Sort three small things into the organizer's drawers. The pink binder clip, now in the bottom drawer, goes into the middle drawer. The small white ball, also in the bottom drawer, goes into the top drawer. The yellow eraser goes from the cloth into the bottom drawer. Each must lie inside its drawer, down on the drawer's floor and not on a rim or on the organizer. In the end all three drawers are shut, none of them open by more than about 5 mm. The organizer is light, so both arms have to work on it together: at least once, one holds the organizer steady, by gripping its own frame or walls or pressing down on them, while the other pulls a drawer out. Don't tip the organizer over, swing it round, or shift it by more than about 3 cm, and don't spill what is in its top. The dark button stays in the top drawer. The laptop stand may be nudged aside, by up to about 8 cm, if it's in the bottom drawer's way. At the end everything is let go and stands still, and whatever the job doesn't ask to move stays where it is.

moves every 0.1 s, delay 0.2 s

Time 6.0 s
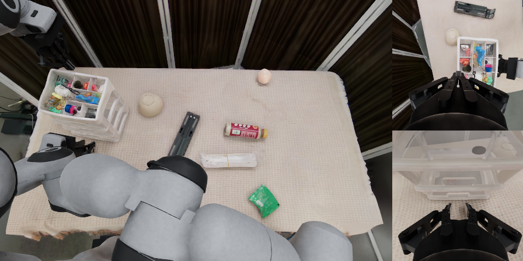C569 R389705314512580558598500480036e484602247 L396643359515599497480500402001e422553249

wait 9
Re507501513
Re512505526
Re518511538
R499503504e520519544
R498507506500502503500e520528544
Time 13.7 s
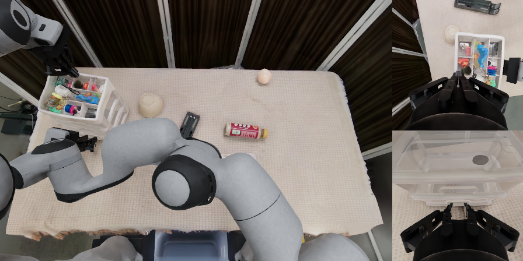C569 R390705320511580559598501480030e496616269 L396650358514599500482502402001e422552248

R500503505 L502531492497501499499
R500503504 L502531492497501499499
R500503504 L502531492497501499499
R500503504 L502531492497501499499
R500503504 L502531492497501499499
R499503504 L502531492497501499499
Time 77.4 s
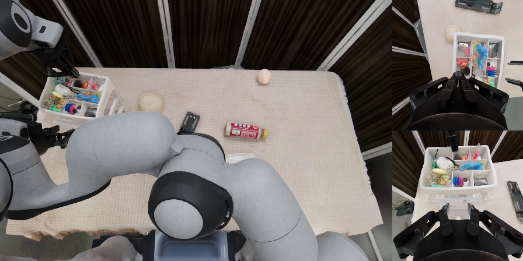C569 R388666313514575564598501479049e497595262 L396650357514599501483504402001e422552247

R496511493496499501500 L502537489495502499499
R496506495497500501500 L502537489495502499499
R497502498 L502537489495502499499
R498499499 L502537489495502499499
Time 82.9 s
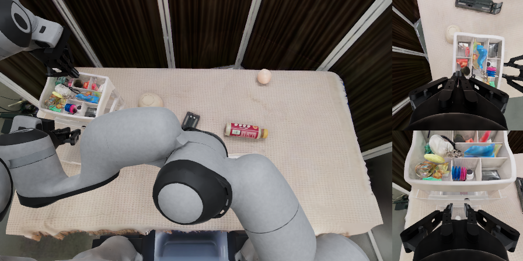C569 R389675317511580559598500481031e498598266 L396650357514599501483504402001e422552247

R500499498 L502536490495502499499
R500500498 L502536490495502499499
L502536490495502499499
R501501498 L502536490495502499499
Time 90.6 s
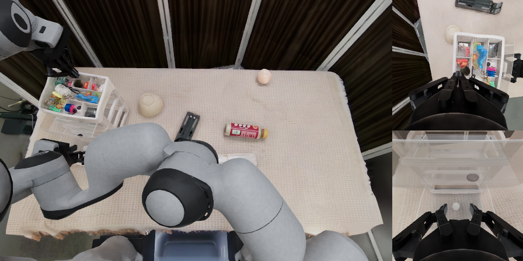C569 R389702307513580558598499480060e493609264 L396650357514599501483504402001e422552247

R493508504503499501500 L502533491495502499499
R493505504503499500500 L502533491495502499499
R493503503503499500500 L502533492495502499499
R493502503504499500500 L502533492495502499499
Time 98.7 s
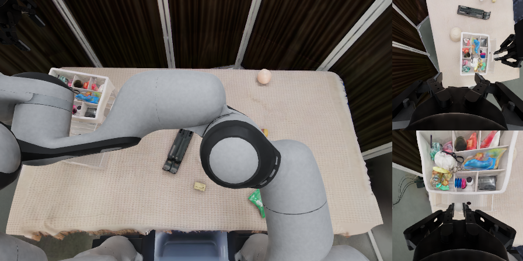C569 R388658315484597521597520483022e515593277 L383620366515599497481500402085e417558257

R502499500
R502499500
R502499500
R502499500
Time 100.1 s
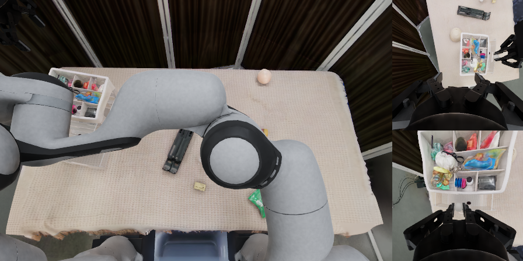C569 R388658315484596521597520484022e515593277 L383620366515599497481500402085e417558256

hold
hold
hold
hold
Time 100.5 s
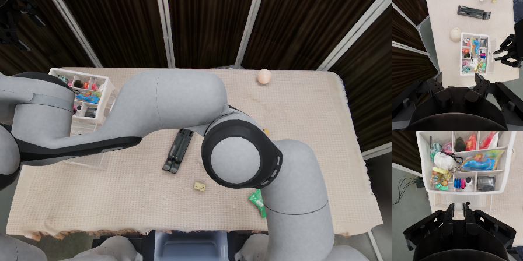C569 R389658315484596521597519484022e516593277 L383620366515599497481500402085e417558256

R499504501
R500509503
R500520506
R500529508500501500490
R500535508
R498537507
R496533505
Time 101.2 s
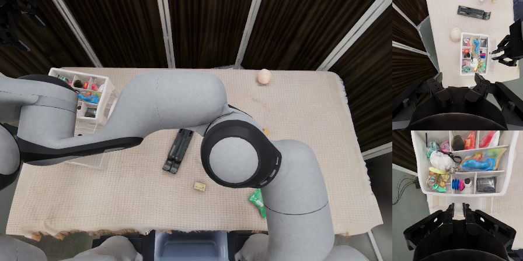C569 R390663317486597522597518483022e516594277 L383620366515599497481500402085e417558256

R495527505
R494520503
R494515503
R494510502500501502516
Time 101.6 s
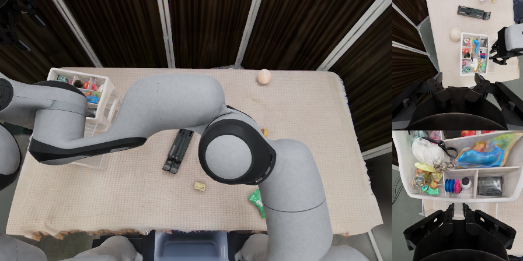C569 R391671318486597521597518484022e516596278 L383620366515599497481500402085e417558256

R494508502500501502516
R494506502500502502516
R494506502501502501509
R495506502
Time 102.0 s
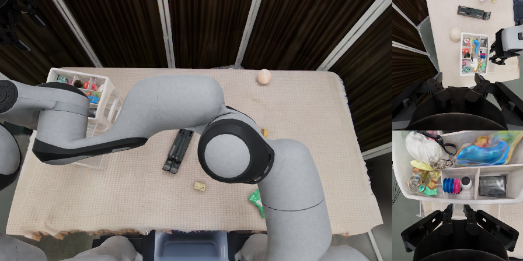C569 R391672318485597520597518484038e516597279 L383620366515599497481500402085e417558256

R495506502
R495504500
R494501499
R495491497
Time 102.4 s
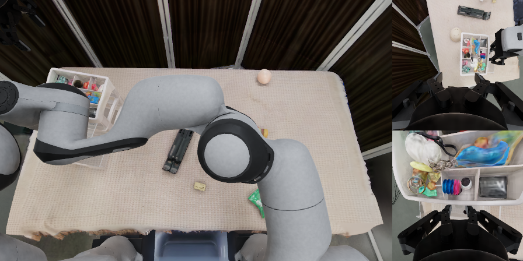C569 R390673318485597522597518483038e516598279 L383620366515599497481500402085e417558256

R495481497
R496470494501500500500
R499462493503501499500
R507461485510502496500
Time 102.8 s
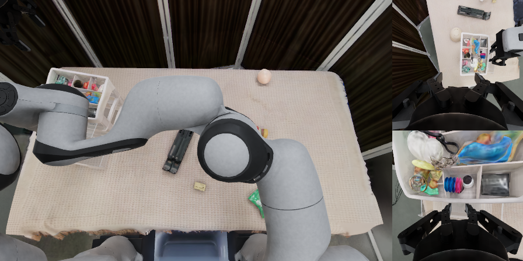C569 R388670317483596521596520483038e516597279 L383620366515599497481500402085e417558256

R514461478517503494500
R519471467519503493500
R522481459519503492500
R522497463515503493500
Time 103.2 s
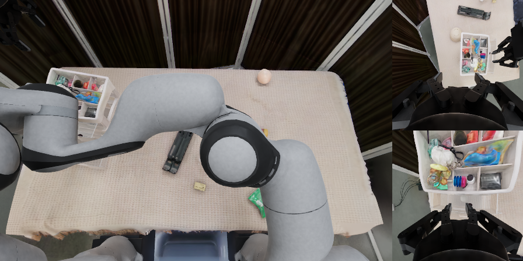C569 R387661312484594530596522484038e516592276 L383620366515599497481500402085e417558256

R521510471513503494500
R519520485510503495500
R516525495508503495500
R512519501506502496500
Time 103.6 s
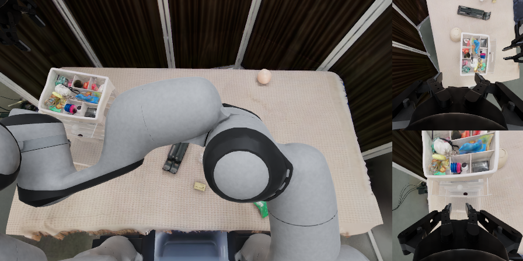C569 R390662300487591541597520485038e516585273 L383620366515599497481500402085e417558257

R508510503505502498500
R505502503503501499500
R503498503
R502497503
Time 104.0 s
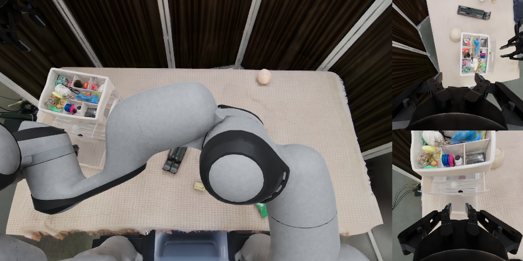C569 R392668299490590544597518485038e515585272 L383620366515599497481500402085e417558257

R502497503
R502497503
R502497503
R502497502
R502497501
R501497500
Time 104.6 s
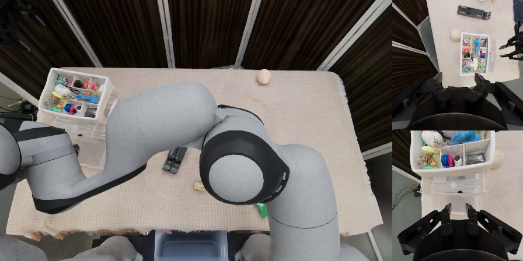C569 R393668300491589544597518485038e515585272 L383620366515599497481500402085e417558257

hold
hold
hold
R501502499
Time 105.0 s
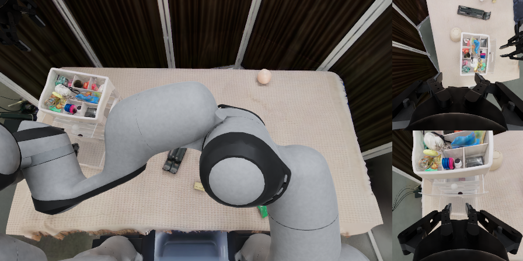C569 R393667300491589546597518485038e515584272 L383620366515599497481500402085e417558257

hold
hold
hold
hold
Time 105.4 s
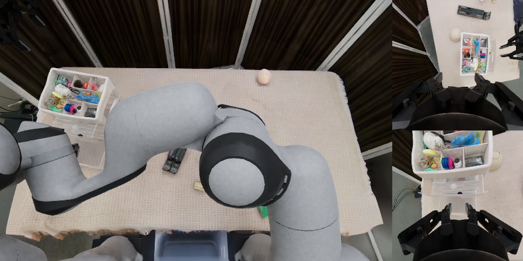C569 R393667300491589546597518485038e515584271 L383620366515599497481500402085e417558257

hold
R500501501500501497500
R500503503500502494500
R500505508501503488500
R499507513501504483500
R499507520500503484500
R498508527498502486500
R501510532497501490500
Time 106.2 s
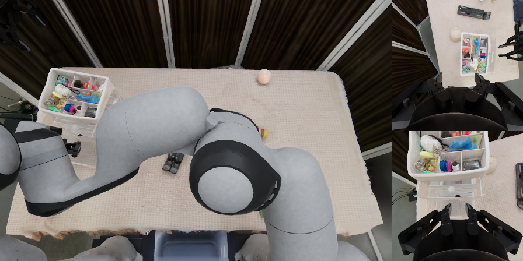C569 R394668304502587550598508481038e511586269 L383620366515599497481500402085e417558257

R504511536496500493500
R505510532495500495500
R504509527495500496500
R503508520495499497500
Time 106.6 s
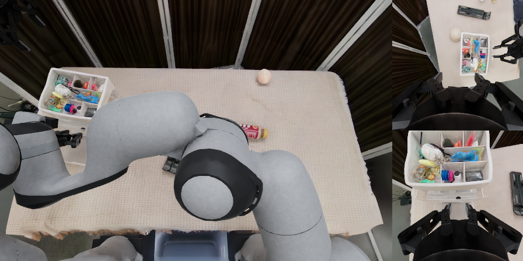C569 R395668313508586551598503480038e507589268 L383620366515599497481500402085e417558257

R502508516496499497500
R502508513496498497500
R502508511496498497500
R501508510496498497500
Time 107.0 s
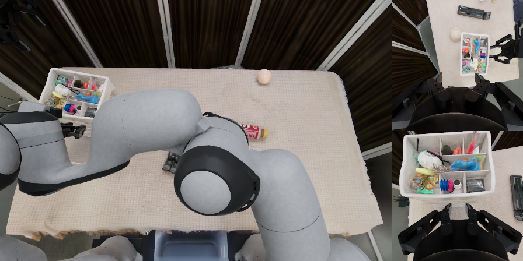C569 R396668318508586550598503479038e507590269 L383620366515599497481500402085e417558257

R501508510496499497500
R501508507496499498500
R501508504496499498500
R499509495496499498500
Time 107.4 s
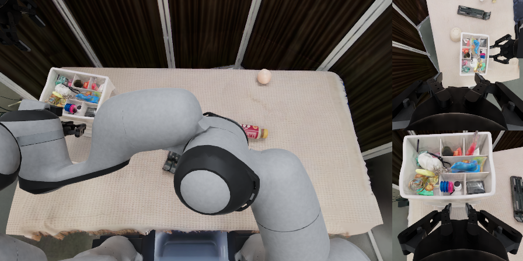C569 R396668319508586550598502479038e507590269 L383620366515599497481500402085e417558257

R498508486495499498500
R498508476493499498500
R498508468492499498500
R500507472492499498500
R503506479493500498500
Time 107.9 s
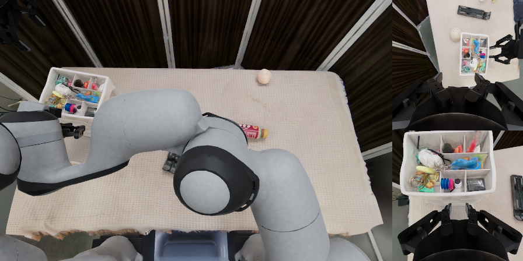C569 R395669315508588548598502480038e507590269 L383620366515599497481500402085e417558257

R505506488495501498500
R506505493496501498500
R506505495496502498500
R506505495496502498500
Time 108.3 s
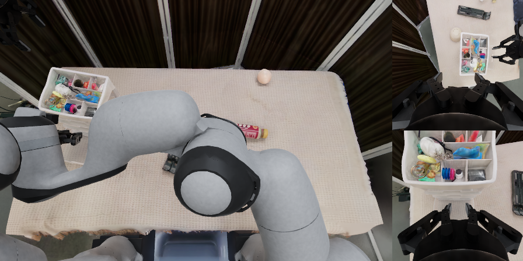C569 R394669311507589545598502482038e507590269 L383620366515599497481500402085e417558257

R506505495497501498500
R506504496497501498500
R505504496497501498500
R503504497497501499500
R501504499
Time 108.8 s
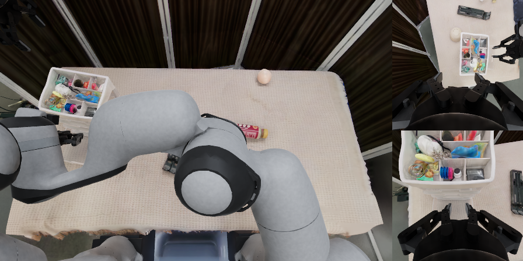C569 R395669310509589544598500480038e507590269 L383620366515599497481500402085e417558257

R500503500
hold
hold
R498498500
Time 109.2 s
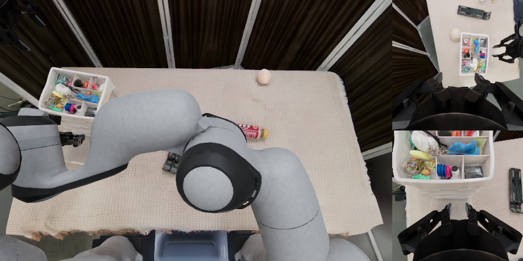C569 R396671309509590542598500480038e507591270 L383620366515599497481500402085e417558257

R498498501
R499498501
R499499501
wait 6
R506503498498500500516
R513505496495500501516
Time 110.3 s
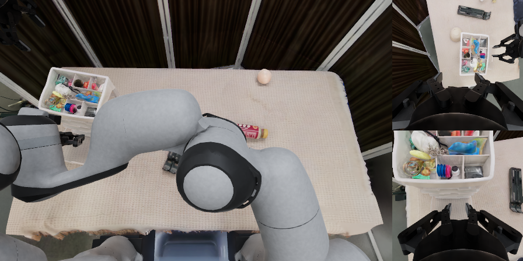C569 R396670309509590542598500480038e508591270 L383620366515599497481500402085e417558257

R533513490489501502526
R551519484484502504517
R570523479481502506514
R583525474480502507508
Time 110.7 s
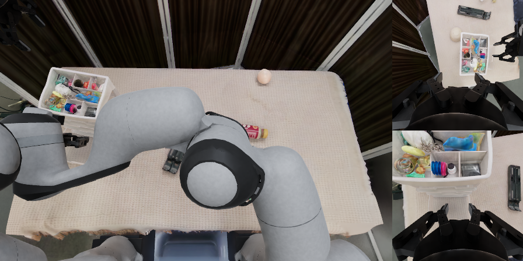C569 R401673307510593534598498478060e514590273 L383620366515599497481500402085e417558257

R593523469483503507500
R597521463485503506500
R599519459489503505500
R599519456491503504500
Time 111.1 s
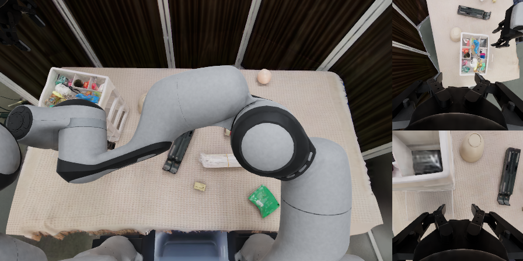C569 R423680303505599514597499476068e535587281 L383620366515599497481500402085e417558257

R598519455493503503500
R598521455494503502500e587480481
R594521456495503502500e582483476
R589520458496503502500
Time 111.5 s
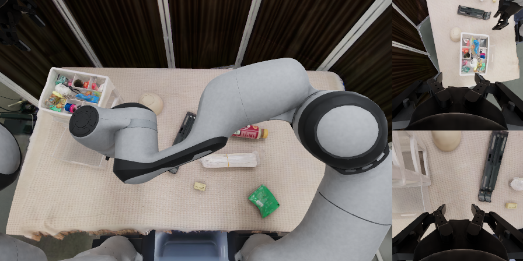C569 R449684294502600504597499476068e561583281 L383620366515599497481500402085e417558257

R576517464498502502500
R565515468
R552512472500500502500
R543510475
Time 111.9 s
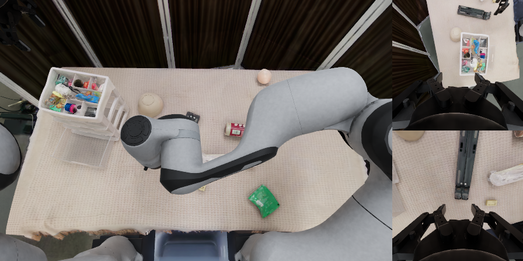C569 R472689285501600498596498473068e581581276 L383620366515599497481500402085e417558257

R538508478
R536507479500499502500
R536507480e533496473
R537508480
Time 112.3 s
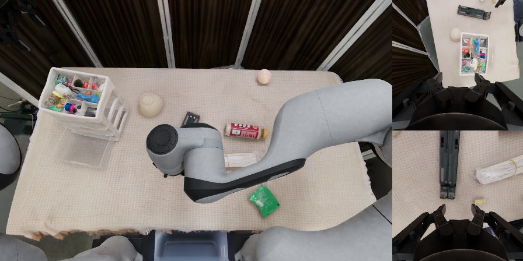C569 R483691281501600497596498472068e592581270 L383620366515599497481500402085e417558257

R536508479
R535508477
R533507476499499503500
R531507476499499503500
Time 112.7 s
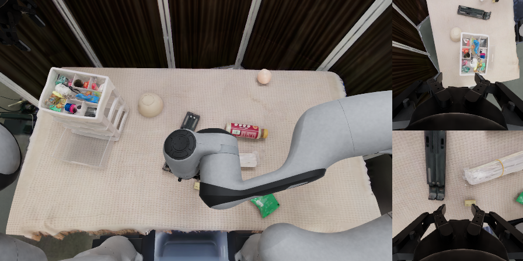C569 R493692278502600498596498472068e600580263 L383620366515599497481500402085e417558257

R526506478499499503500
R520505480499499503500e526506475
R512503483499499503500e519506483
R506502485500499503500
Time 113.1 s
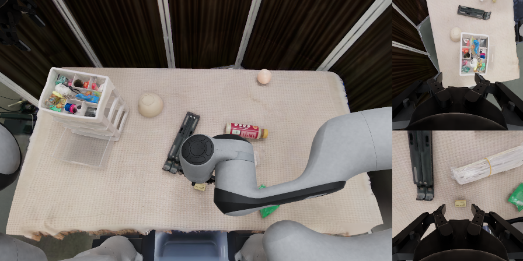C569 R502693275502600497596497472068e606580257 L383620366515599497481500402085e417558257

R503502486
R502502487
R503503488
R503503488
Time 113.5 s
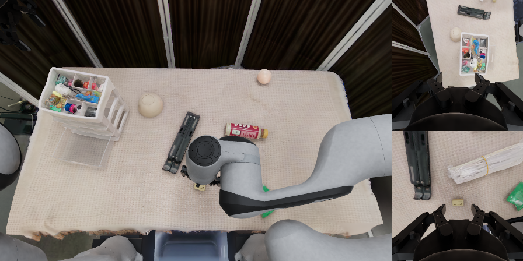C569 R503693275500600496596499471068e609582254 L383620366515599497481500402085e417558257

R503502490
R501501493
R500500496
hold
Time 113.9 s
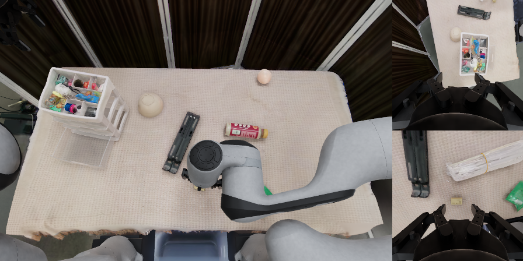C569 R504694272500600496596499473068e610582254 L383620366515599497481500402085e417558257

hold
R499500501
hold
hold
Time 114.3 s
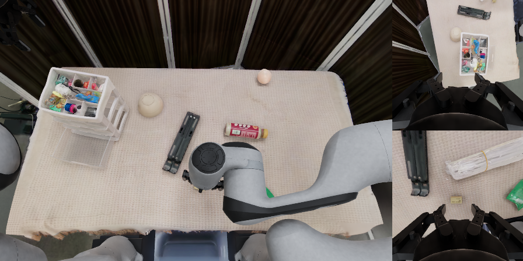C569 R503694271499600496596500473068e610582253 L383620366515599497481500402085e417558257

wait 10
R498505501500499500500
R497509502500498500500
R496519502499497500500
R495527502499496499500
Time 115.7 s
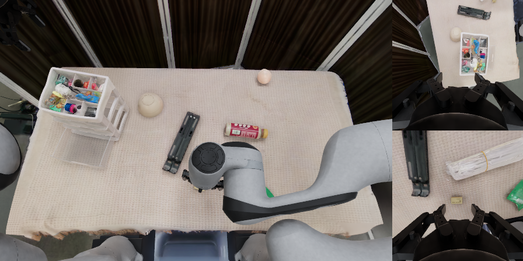C569 R503694272499600497596501473068e610582254 L383620366515599497481500402085e417558257

R496529502499497499500
R497528501
R499524501
R501520501
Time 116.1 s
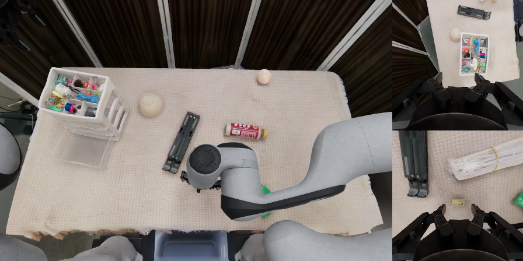C569 R501701272499600496597500476068e607584259 L383620366515599497481500402085e417558257

R502516501e495506509
R502514501e497506507
R501511500
R500510499
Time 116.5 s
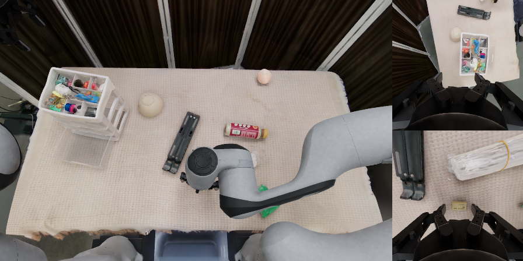C569 R502706272500600497597500477068e604585263 L383620366515599497481500402085e417558257

R499507498
R499505498
R499503498
R499503498
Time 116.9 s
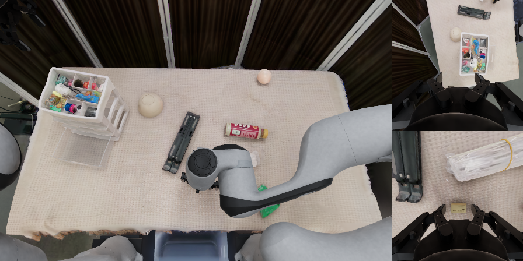C569 R502708273500600497597499477068e604586264 L383620366515599497481500402085e417558257

R499502498
R499502498
hold
hold
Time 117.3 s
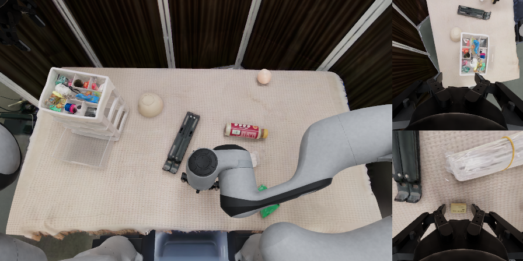C569 R502709272500600497597499476068e604586265 L383620366515599497481500402085e417558257

hold
hold
hold
hold
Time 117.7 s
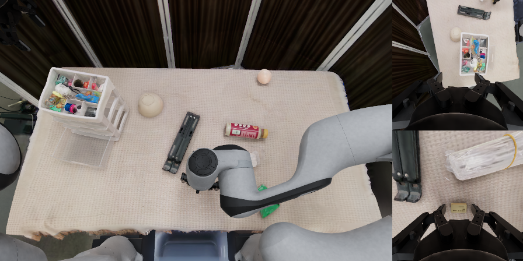C569 R501709272499600496597500476068e604587265 L383620366515599497481500402085e417558257

hold
R501500501500499500460
R501500501500499500460
R501500500500499500460
R501500500500500500460
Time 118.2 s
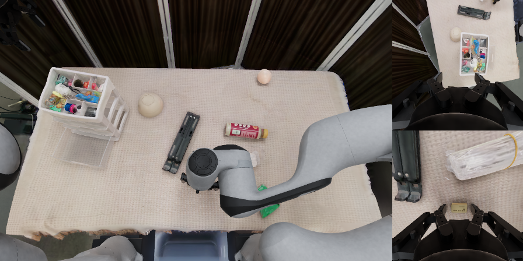C569 R501709272499600496597500476055e604587265 L383620366515599497481500402085e417558257

R501500500500500500460
R501500500500500500460
R501500500500500500460
R501500500500500500460
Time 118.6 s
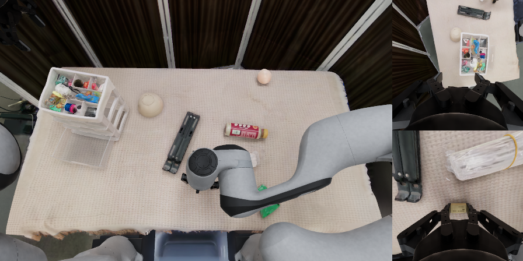C569 R501709272499600496597500476040e604587265 L383620366515599497481500402085e417558257

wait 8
R501499500
hold
R501494499
R502490499
R502478499
R501467498
R493459498
